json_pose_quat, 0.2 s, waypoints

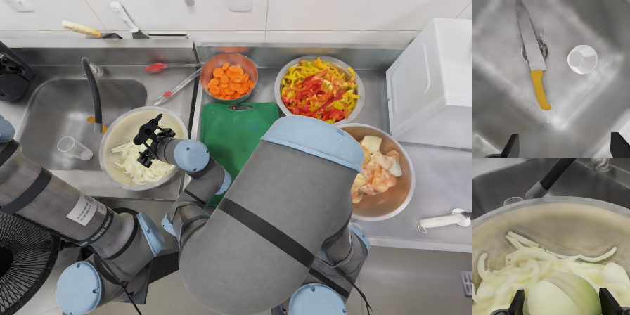R 418 244 322, 31 71 -63, 89 -45 -8, 73. L 573 712 408, 0 0 -100, -67 74 0, 88. Camera 152 -118 1020, 32 7 -94, 8 -100 -5
{"right": {"position": [0.418, 0.244, 0.322], "rotation": [0.254, -0.778, -0.457, -0.349], "gripper": 0.073}, "left": {"position": [0.573, 0.712, 0.408], "rotation": [0.001, 0.358, -0.934, 0.002], "gripper": 0.088}}

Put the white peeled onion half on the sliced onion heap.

{"right": {"position": [0.411, 0.252, 0.314], "rotation": [0.306, -0.682, -0.545, -0.380], "gripper": 0.034}, "left": {"position": [0.573, 0.711, 0.408], "rotation": [0.000, 0.358, -0.934, 0.001]}}
